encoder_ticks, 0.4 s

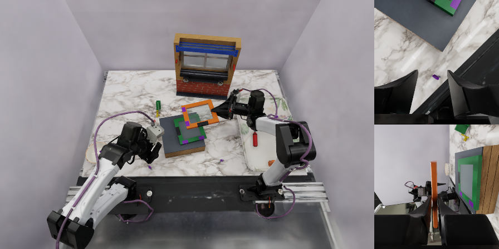R joints 7 97 46 36 -64 78, 340 -93 188, 30 95 -11, -7 -10 -99, 10. L joints -24 43 39 -47 17 16, 168 193 126, 43 -49 -76, -72 -69 5, 60. Camera -167 47 949, 50 -1 -87, -2 -100 0
2126,3152,2569,2459,1315,2940,10,1779,2540,2487,1514,2237,2228,60

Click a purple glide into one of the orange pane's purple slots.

2123,3139,2582,2488,1284,2961,0,1702,2501,2480,1387,2107,2115,60
